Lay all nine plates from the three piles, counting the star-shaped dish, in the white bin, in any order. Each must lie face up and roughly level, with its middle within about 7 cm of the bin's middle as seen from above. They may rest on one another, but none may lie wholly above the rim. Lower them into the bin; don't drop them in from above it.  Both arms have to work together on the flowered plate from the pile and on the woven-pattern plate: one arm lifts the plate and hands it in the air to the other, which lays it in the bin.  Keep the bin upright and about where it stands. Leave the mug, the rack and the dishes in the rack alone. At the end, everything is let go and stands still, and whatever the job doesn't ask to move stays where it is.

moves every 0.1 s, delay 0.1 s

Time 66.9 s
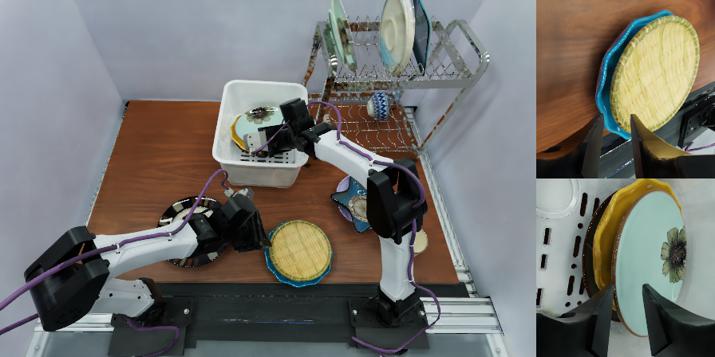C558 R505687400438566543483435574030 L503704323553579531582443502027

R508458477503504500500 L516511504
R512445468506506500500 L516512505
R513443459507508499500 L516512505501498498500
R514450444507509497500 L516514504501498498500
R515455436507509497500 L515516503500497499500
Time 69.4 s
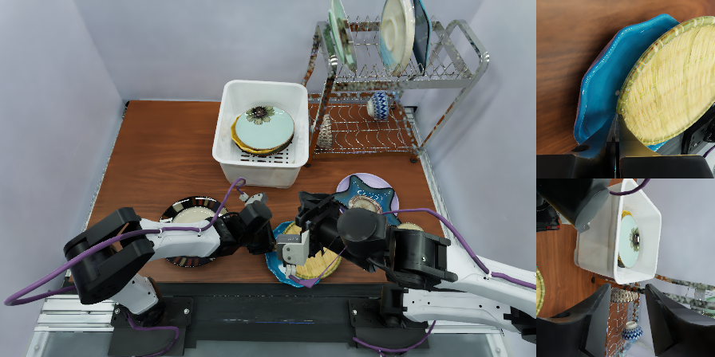C558 R520645325431538561493412547035 L513712324555578530582442501000

L498504499
L498502499
L502496500501501495500
L507490500501502490500
L506485499501502484500
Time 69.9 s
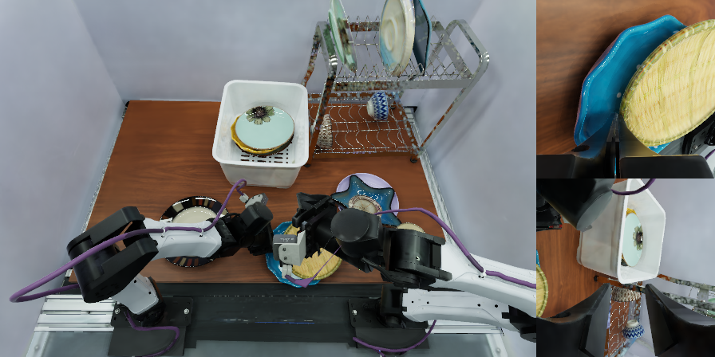C558 R520647325432541561491413548035 L513713324554578531582442502000

L507478500500502479500
L507471501501502476500
L508464503501501473500
L510462503502502473500
L509464502502502474500
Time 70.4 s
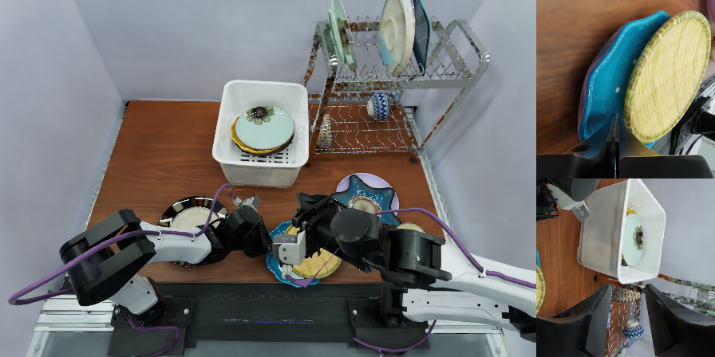C558 R520647325432541561491413548035 L512712323567568531571429504000

L507469501502502478500
L505472501502502481500
L505474501502503484500
L505476501502503486500
L505479501502503489500
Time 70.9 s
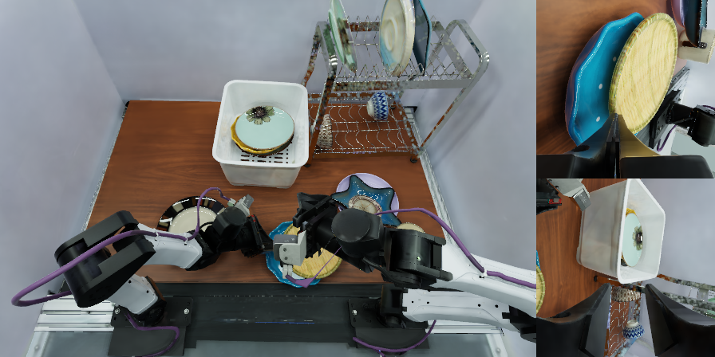C558 R520647325432540561491413548036 L512708323577555531557418505000

L504483499502503491500
L503486499502502493500
L502488499502502494500
L501490500501502496500
L501491501501501497500
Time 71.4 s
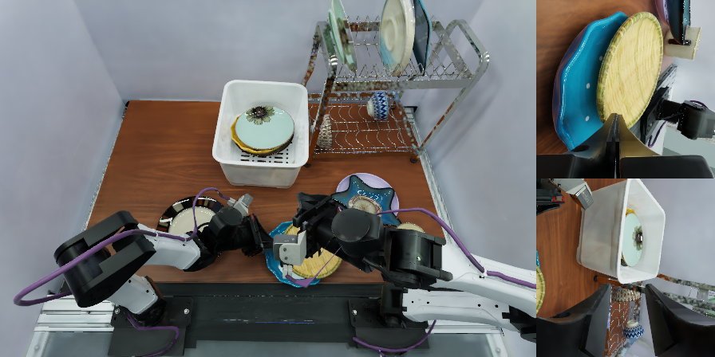C558 R520647325432540561491413548035 L513705323581550531551414504000

L501494500
L501497500
hold
L500502499
L500502499
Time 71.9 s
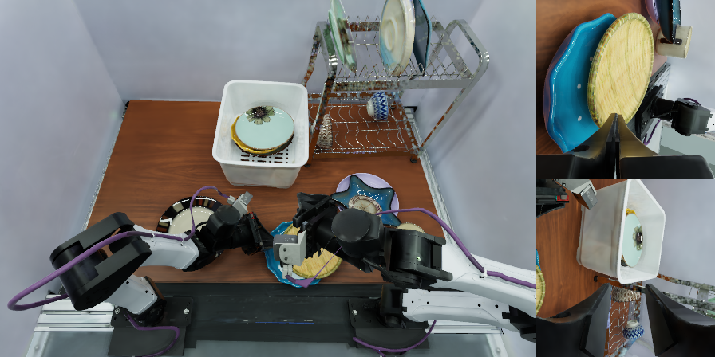C558 R520647325432540561491413548035 L513703323583547531549413502000

L500502500
L499502501
L499502501
L499502500
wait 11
L495506499499500504514
L490511498499500509507
L488510500499500512514
L487504502502500513505
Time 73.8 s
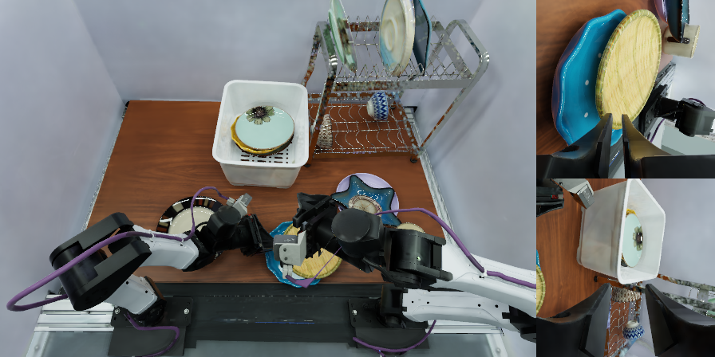C558 R520647325432540561491413548036 L512705322580552529553415505009

L491500507503501513515
L495499510504501513510
L500502510503501511514
L501505508502501510508
L501505505502501507506
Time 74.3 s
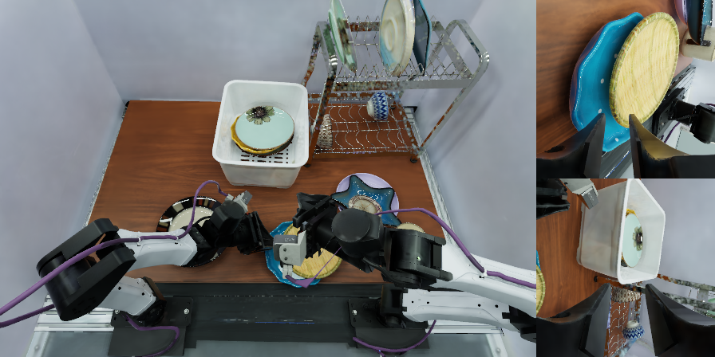C558 R520647325432540561491413548036 L509705323573561530563423504027

L501504505502501505500
L501503503502501504500
L503501503502501503500
L504500503502502502500
L505499503502502501500
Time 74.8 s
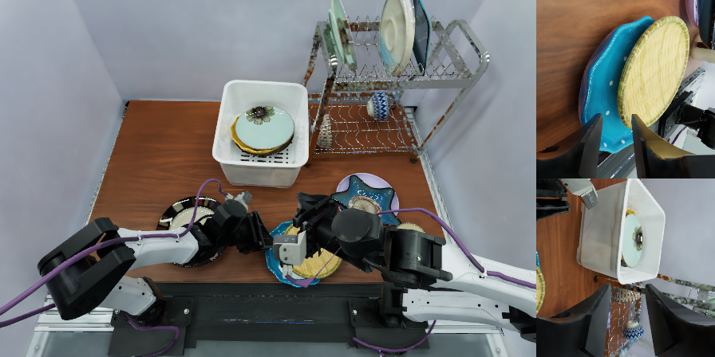C558 R520647325432540561491413548036 L508707324570565530567426505030

L505498503
L502499501
hold
hold
hold
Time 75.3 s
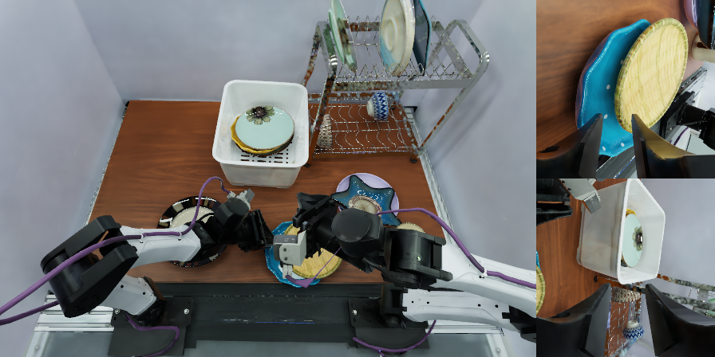C558 R520647325432540561491413548036 L509707325570565530567426502030

L508501502501499498500
L515503505502498497500
L519508505502498497500
L521508506502497497500
L520504506502497496500
L521501506501497496500
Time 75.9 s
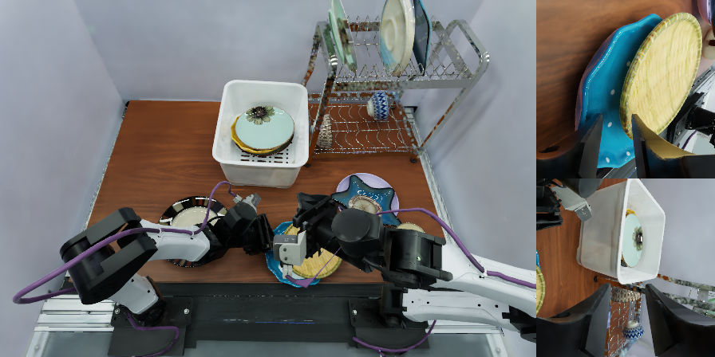C558 R520647325432540561491413548036 L512712324568567529570428501030

L519500506501497496500
L517503504500498497500
L510503503500498498500
L504503502
L499503501
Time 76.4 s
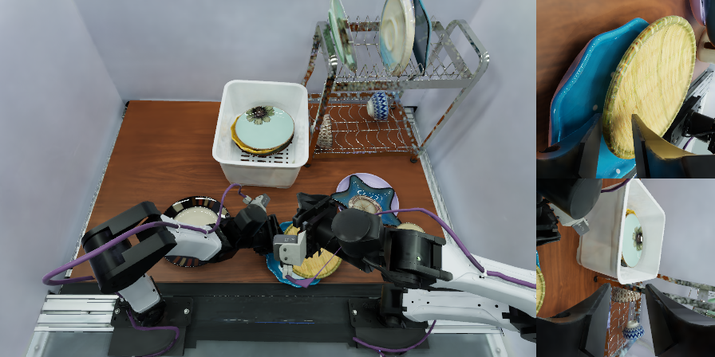C558 R520647325432540561491413548036 L520713324570565530568426500030

L498503501
L498503501499497500500
L498503501499497500500
L498503501
L498503500
L498503500
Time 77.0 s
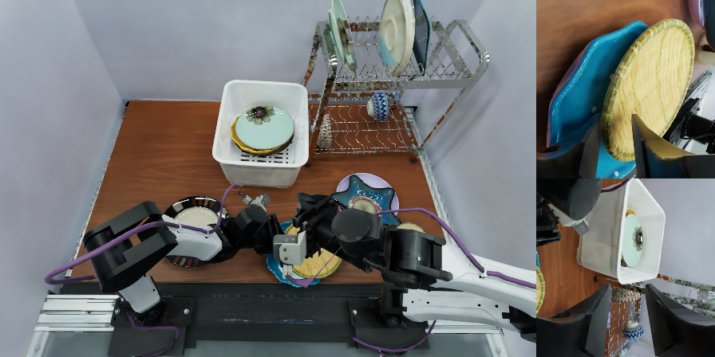C558 R520647325432540561491413548036 L520713325570564531567426501030

L498503499
L497503498
L497503498
L497503498
L497503498
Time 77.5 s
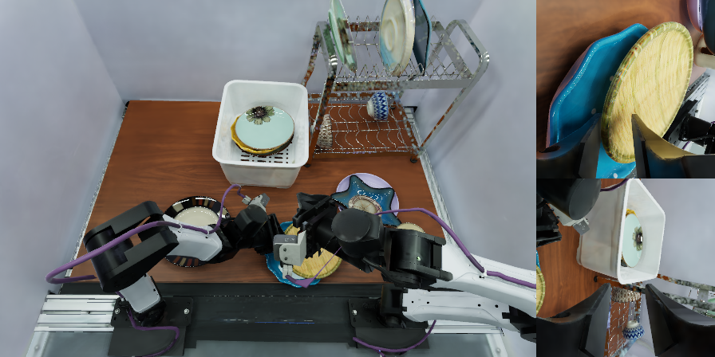C558 R520647325432540561491413548036 L520713325570564532567426502030

L498503498
L498503498
L498503498
L498503498
L498503498
L498503498
L498503498
L498503498
L498503498
L498503498
L498503498
L498503498499501501470
L498503498499501501470
L500500500500501500480
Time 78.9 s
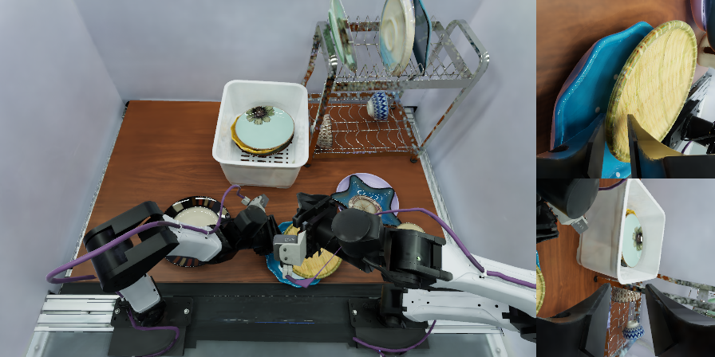C558 R520647325432540561491413548036 L519714325570565531567426503018

L501498501500501500486
L501498501500501500486
L501499501500501500486
L501499501
L501499501
L504487501501501493490
L507475502501501486490
L506468501501501482490
L505461500501501478490
L504462500501500480488
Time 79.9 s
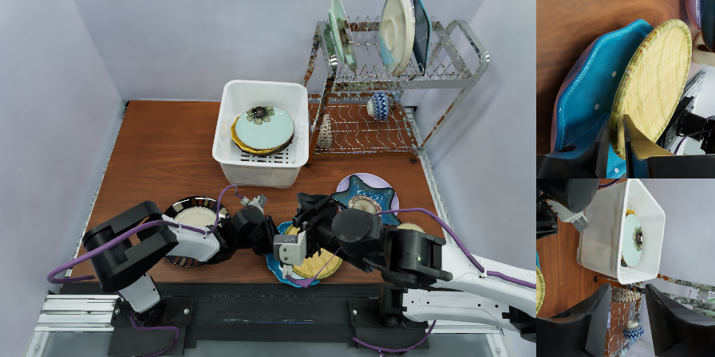C558 R520647325432540561491413548036 L519712324573561530563423503012

L504466501502500483490
L504474502502499487493
L506475503502499488493
L508475504503499489493
L508475505503499489493
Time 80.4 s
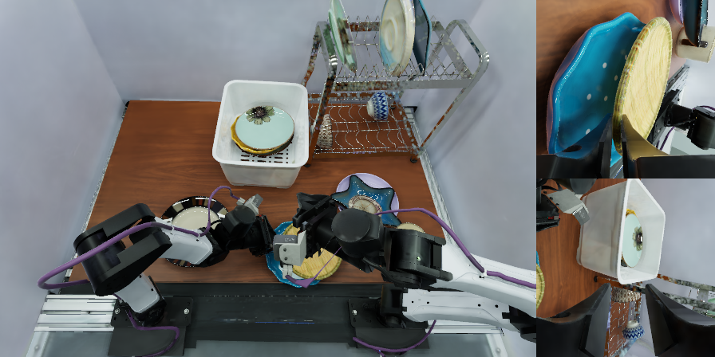C558 R520647325432540561491413548036 L518709323578556528558418504008

L508475505503499489493
L508475505503499489493
L508475505503499489493
L509476506504499490493
L508480507504499492494
L508482507504499493494
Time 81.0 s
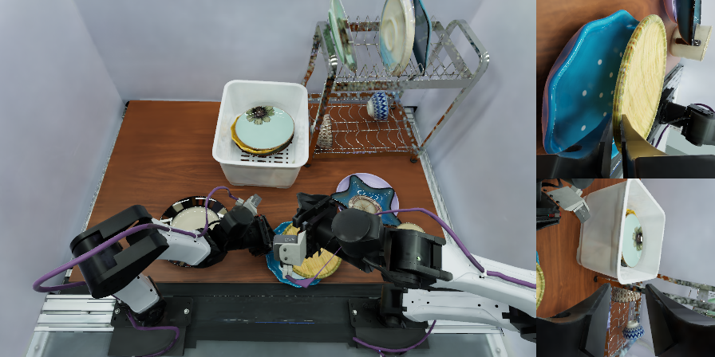C558 R520647325432540561491413548036 L518708323579554528555417505008

L507484506504500494494
L506488504503500495494
L504492503502500497494
L503496501
L502499500
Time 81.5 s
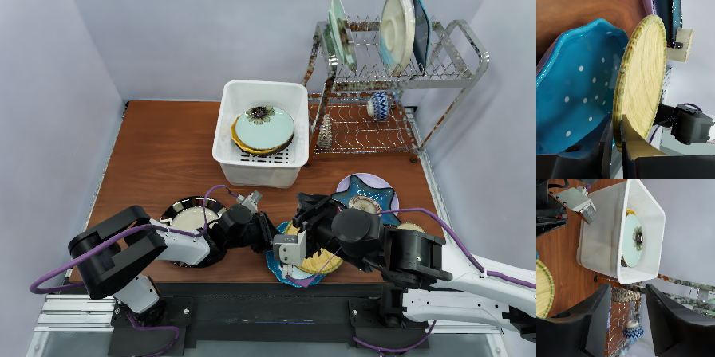C558 R520647325432540561491413548036 L519703324582548531550413503007

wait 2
L497499500499500503494
L492497500497500505494
L488480508498498505494
L485464516499496503494
L482448524501494502494
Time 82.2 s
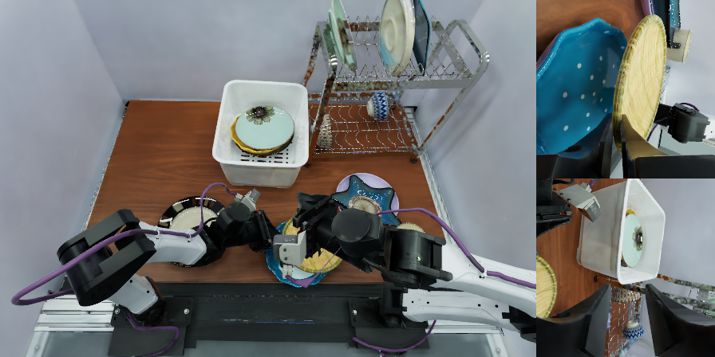C558 R520647325432540561491413548036 L518701324582549531550414504007

L478442526502493501494
L472446527500491504494
L467454528497489506494
L464462530494486507494
L462466531493485507494
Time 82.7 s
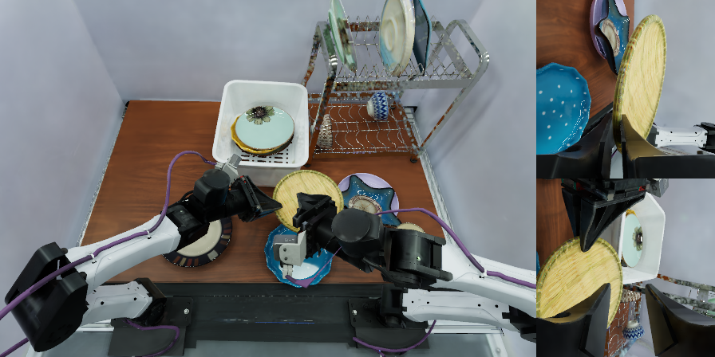C558 R520647325432540561491413548036 L511673338580540545543410504007

L465472524492486506494
L470475519492488505494
L478482511493491504494
L484488507494493503494
L490498504495495503494
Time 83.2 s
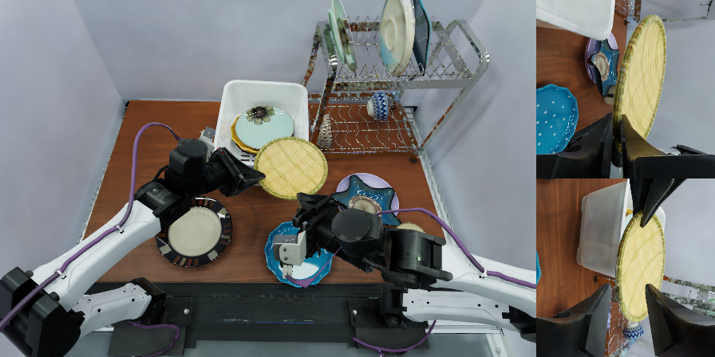C558 R520647325432540561491413548036 L500655349571541557542410512007

L493504502495497503494
L495505502496498503494
L496504502497498503494
L497502502498498502494
L498501502
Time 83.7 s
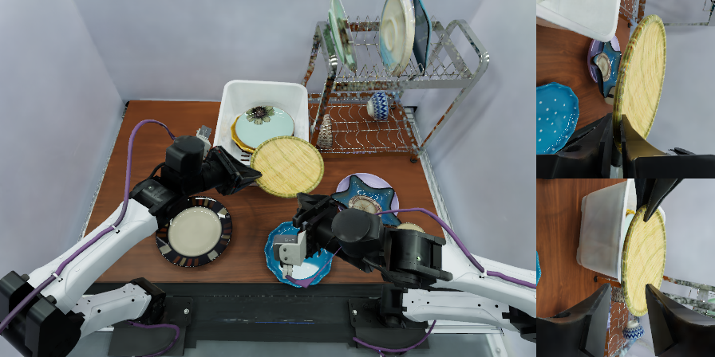C558 R520647325432540561491413548036 L498654349570544557543411516007

L498501503
L499502503
L499503502
L499504502
L500504501
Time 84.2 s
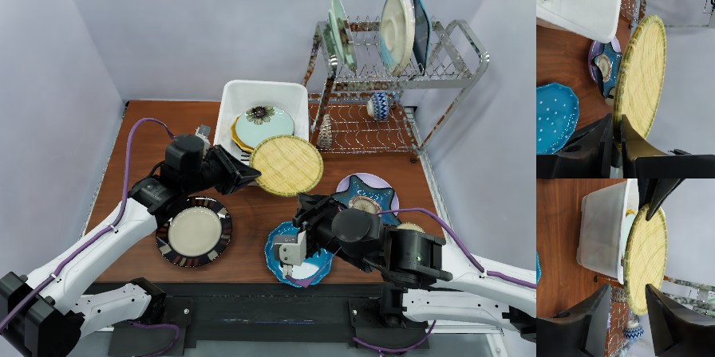C558 R520647325432540561491413548036 L497654349569544558543411517007

L500503501
L501502501
L501502501
hold
hold
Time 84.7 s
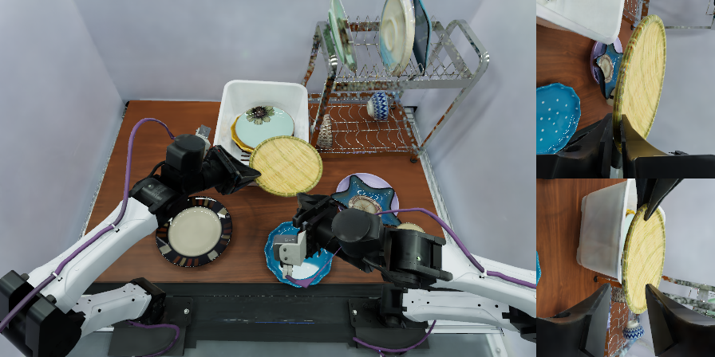C558 R520647325432540561491413548036 L497655350568545558544412518007

hold
hold
R493501504500498503500
R486502508499496505500
R485507514499497505500
R488512518499498503500
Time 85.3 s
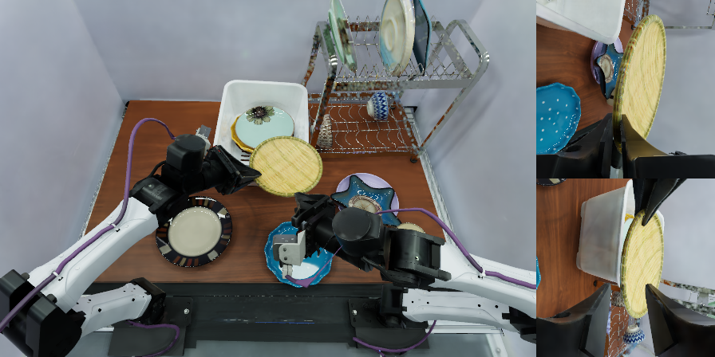C558 R518646325430538560493412548036 L497655350568545558544412518007

R491514518
R494513518499499501500
R497512517499501500500
R500509517500502500500
R500506511
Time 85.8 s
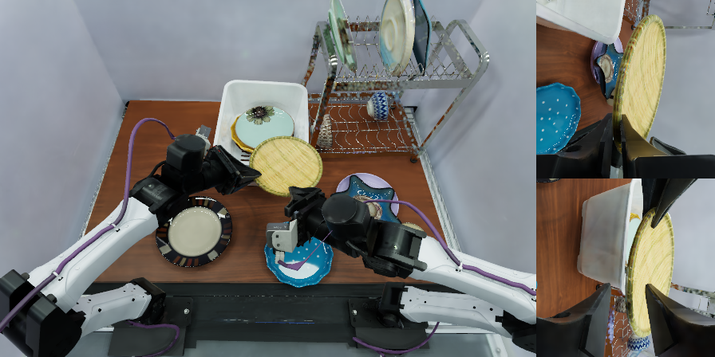C558 R516652332431540560492414550036 L497655350568545558544412518007

R501506507
R501502503500500500464
R501500503500500501464
R501500503500501501476
R501501502500501500494
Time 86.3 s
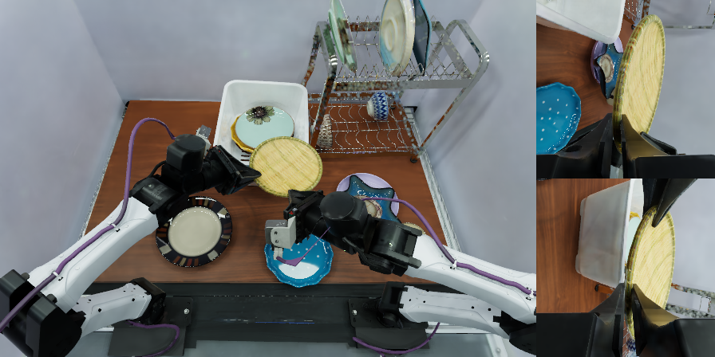C558 R516654334431540560492413549007 L497655350568546557544412518008

R501501502500501500494
R502501502500501500494
R501501502
R501501501
L500499500500500500540
L500499499500500500540
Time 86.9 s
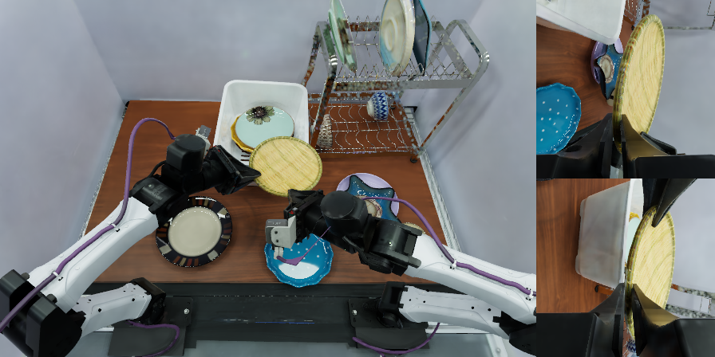C558 R516654334431540560493413550007 L497655350568546558544412518007

L500500499500501500539
R500497501 L499505497498501501507
R500494501 L498508496497501502500
R500494501 L498508497497500502500
R500494501 L498508497498500502500
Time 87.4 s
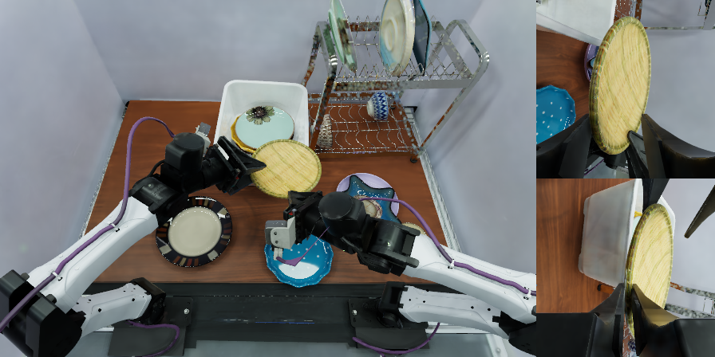C558 R516656334431542559491414550007 L498653350569542559541410516050

R500494501 L498508497498500502500
R500494501 L498508497498500502500
R500494500 L498507498498500502500
R500494500 L490505492497501503500
R500494500 L483501488497502503500
R500494500 L475494487499502503500
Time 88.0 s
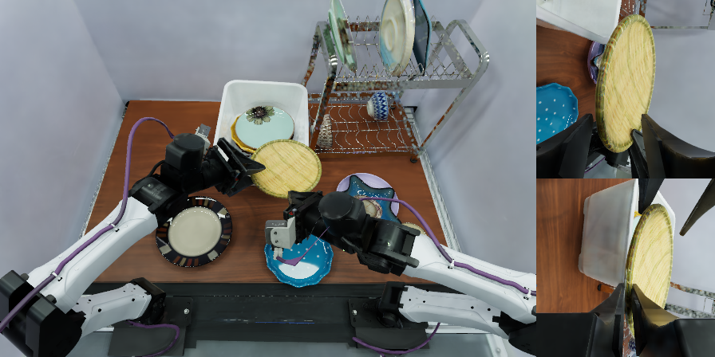C558 R516656334431542560491414550007 L498654350569544558542411518050

R500494500 L473488488502502503500
R493494510501496502494 L478498489505504507500
R486493520500493502494 L484509490507506512500
R480495543500491502494 L500534487508512519494
R474497559500489501494 L511557485507515524494
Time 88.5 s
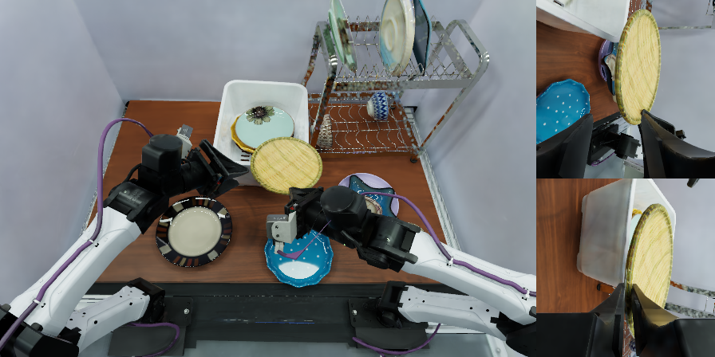C558 R516655339432543560492415552007 L488652346566547559548413514049

R472500569501487502494 L517578483507518529491
R472500571502485503494 L520587483507518531495
R475498572504485504494 L517585487509518531492
R478497573506486505494 L515579489512518531495
R479498574508490504494 L517570492513519529493
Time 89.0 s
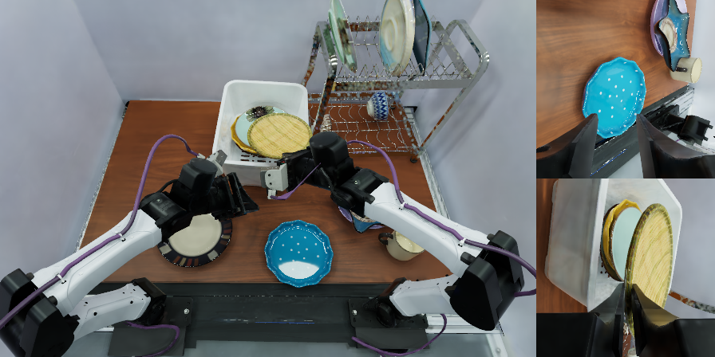C558 R513661368432547556489418556007 L494679336561566544575434497038

R479500573508493503494 L519565494514520528500
R476500562508494502494 L522553500514519524494
R475500552508496502494 L523545504513517521500
R479498536508496502494 L519533506511512515500
R482496525507496502494 L516522508509508509500
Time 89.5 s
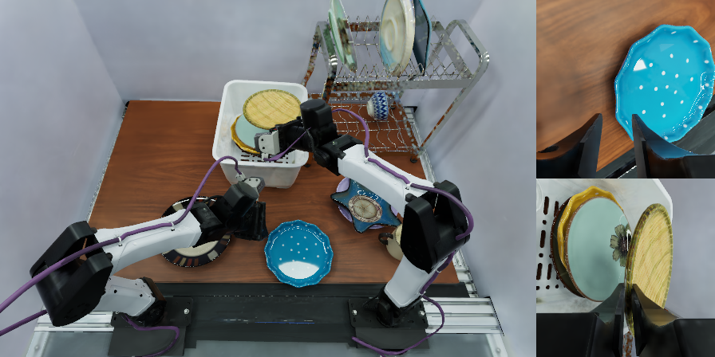C558 R509665394431545557489416554007 L501701331549579536587459472031

R488493515506496502494 L513506511508504503500
R491492509505496502494 L510498512507502501500
R493491505505496502494 L509496510506501500500
R494492503504496501494 L508496509505500500500
R494493503504496501494 L506499507504500500500
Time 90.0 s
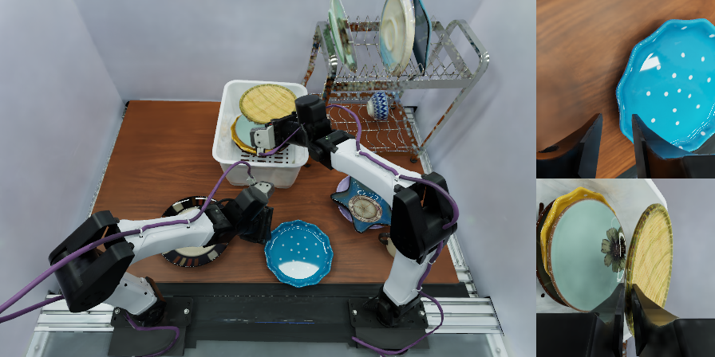C558 R506665399431544558490415552007 L504707331545582536587467464031

R494494503504496501494 L505499506504500500500
R494496502503497501494 L505499505503500500500
R495499501502497501494 L504498504
R497500500 L503498503
R498499500
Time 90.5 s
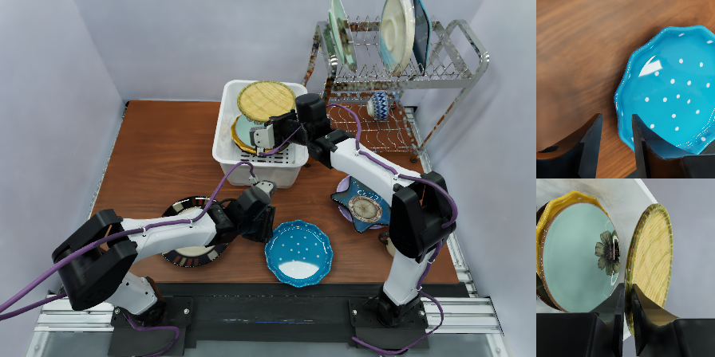C558 R505664400429541557489413549007 L505706333545580538587468463031

hold
L499501498
L499501498
L499502498
L499501499
L499501499
L499502499
L499501499
L499501499
L499501499
L499501499
L499501499
L499501499
L499501499
L499501499
R501515499493500498494 L499501499
R500529499486500497494 L499501499
R500541500480499495494
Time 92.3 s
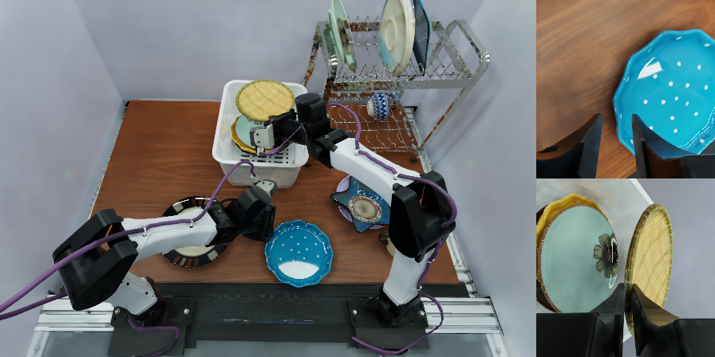C558 R505663401428541556489413548007 L506706333546580539587468463031

R501553498475499494494
R501553497476499494494
R501548495478499495494 L499501499
R500538493483499497494
R500530492488499498494
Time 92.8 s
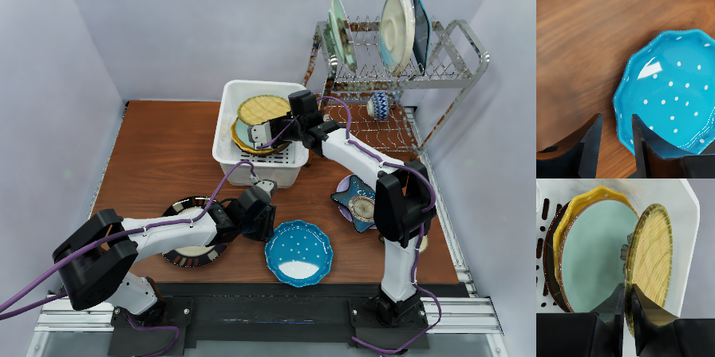C558 R504676404431554548485424564007 L506706333546580539587468463031

R501526490491499499494
R501526489492499499494
R501523489493499499494
R501523490493499498494
R501523490493499498524
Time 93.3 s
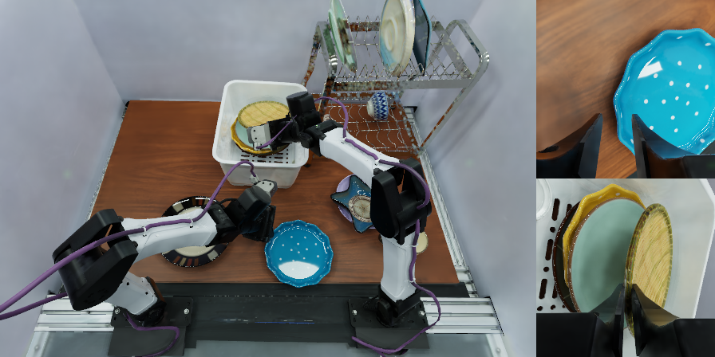C558 R504680404431556546485427567007 L505706333545580539587469463031

R501522490493499498524
R501521490493499499521
R502522489493499498500
R502522489493499498500
R502521490493499498500
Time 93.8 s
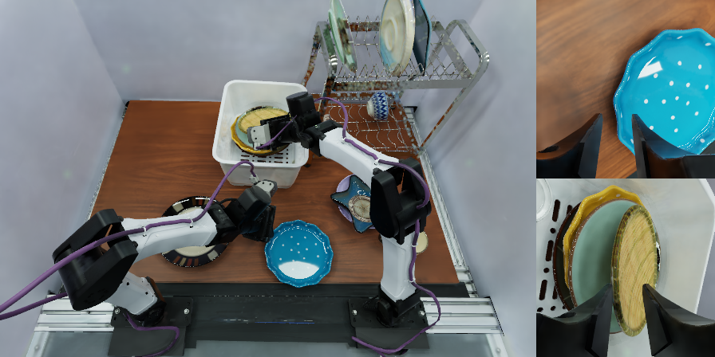C558 R504680404431556545485427567030 L505706333545580539587469463031

R502518492494499498500
R502511495496500499500
R502506496
R502503497
R501500498
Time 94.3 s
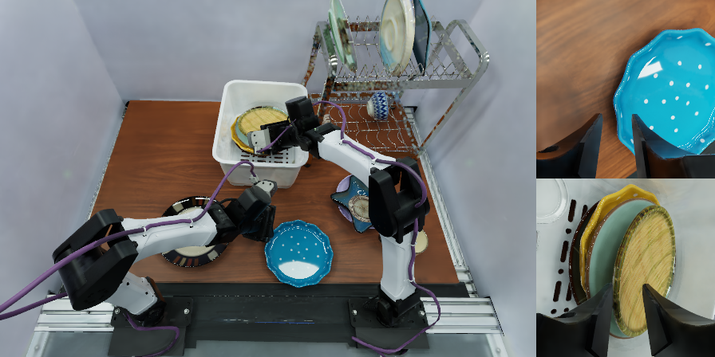C558 R504685403431559542484431570030 L505706333545580539587469463031

hold
R500498500
R500497500
R500497501
R500497501
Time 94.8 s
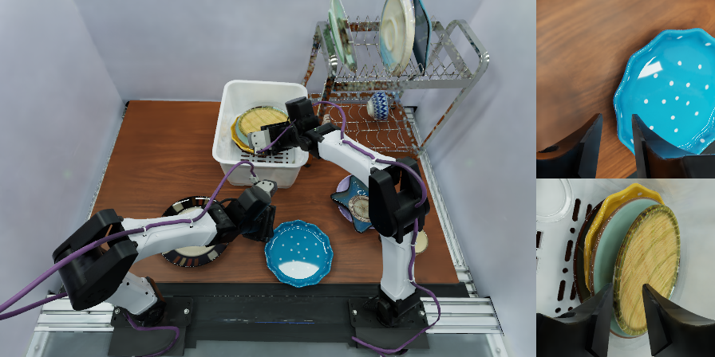C558 R504686402432560542483432571030 L505706333545580539587469463031

R500496501
R500497501
R500497501
R500497501
R500497501
R500497501
R500497501
R500497501
R500497501
R500497501
R500497501
R500497501
R500497501
R500497501
R500497501
R500497501
R500497501
R500497501
R502492493 L506504502502500498500
R505487485499500499500 L512507504503499497500
R508479475498499498500 L515513502503499497500
R510472467497499498500 L517516501502499497500
R518459460497498498500 L515516500502499498500
R525454455497497498500 L512514501502499498500
R535457447496496497500 L510513501502499499500
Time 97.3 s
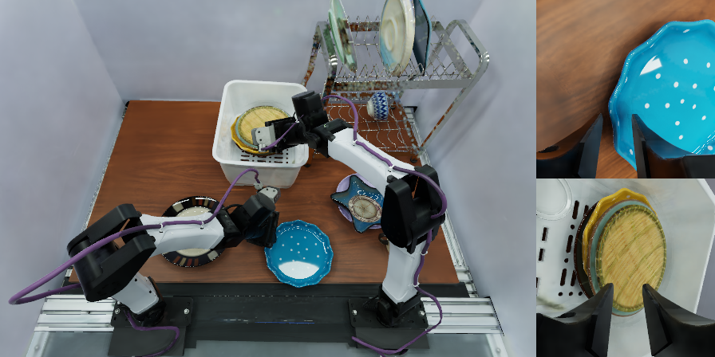C558 R508673396431559543484430570030 L508713331545581537587468462031

R542463441495496497500 L508513500
R545473443495497497500 L507508501
R543480448495497497500 L505503502503498499500
R500500500500500500500 L500500500500500500500
R500500500500500500500
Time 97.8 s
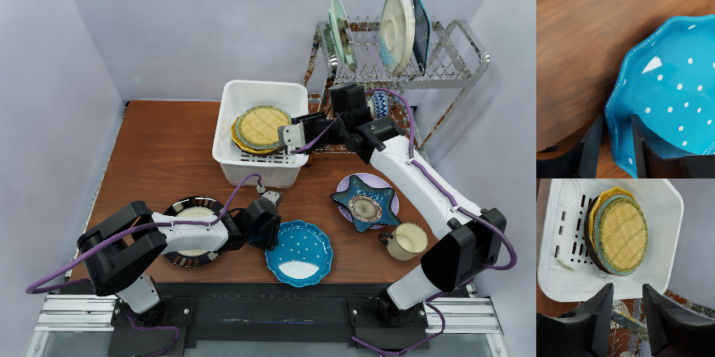C558 R521651380429556544484427567030 L509716330546581537587468462030

R493512508
R499511500
R500506498
R500506498
R500506498 L500500500500500500470
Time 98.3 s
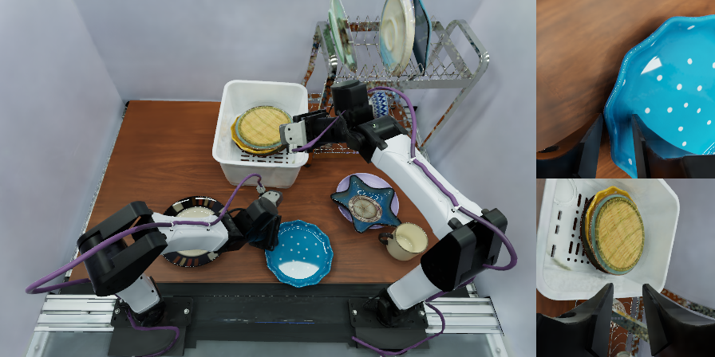C558 R522650381429555545485426566030 L509716330546581537587468462030

R500506498 L500500500500500500470
R500506498 L498501500500500501479
R500506498 L495505499500501504491
R500506498 L495505499501501504491
R500504499 L495505499500501504491
